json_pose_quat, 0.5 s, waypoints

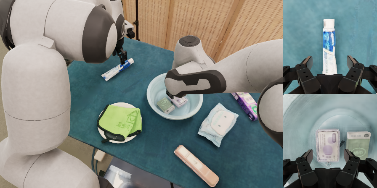R 542 49 65, 5 -2 -100, -87 49 -5, 66. L 601 401 95, -1 1 -100, -47 -88 -1, 72. Camera 6 -4 823, 50 23 -83, 41 -91 0
{"right": {"position": [0.542, 0.049, 0.065], "rotation": [0.015, -0.503, 0.864, -0.022], "gripper": 0.066}, "left": {"position": [0.601, 0.401, 0.095], "rotation": [0.004, -0.970, 0.245, 0.005], "gripper": 0.072}}

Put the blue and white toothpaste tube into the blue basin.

{"right": {"position": [0.518, -0.003, 0.185], "rotation": [0.080, -0.538, 0.838, 0.033], "gripper": 0.026}, "left": {"position": [0.604, 0.402, 0.034], "rotation": [0.003, -0.970, 0.245, 0.001]}}
